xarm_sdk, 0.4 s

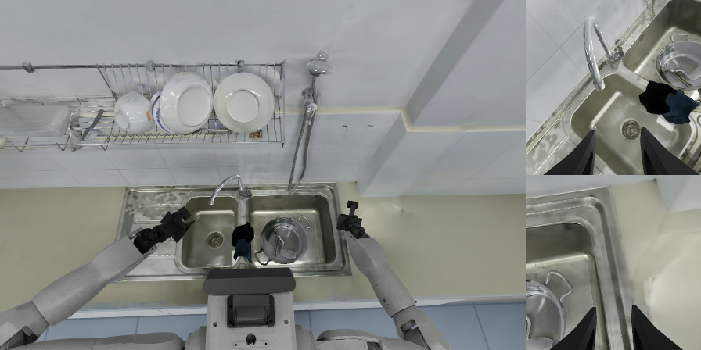R 544 -438 178, 63 -11 -77, -17 -99 0, 27. L 463 244 397, 59 -50 -63, -75 -63 -20, 35. Camera 44 -11 1518, 48 -3 -88, -2 -100 2
right.set_servo_cartesian([543.7, -438.2, 177.6, 179.8, -39.8, -9.6])
right.set_gripper_position(258)
left.set_servo_cartesian([462.6, 243.7, 396.6, -162.6, -48.3, -63.2])
left.set_gripper_position(331)

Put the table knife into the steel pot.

right.set_servo_cartesian([542.7, -436.8, 176.0, 179.9, -40.0, -9.6])
right.set_gripper_position(264)
left.set_servo_cartesian([461.2, 250.6, 405.5, -161.6, -48.7, -64.5])
left.set_gripper_position(334)
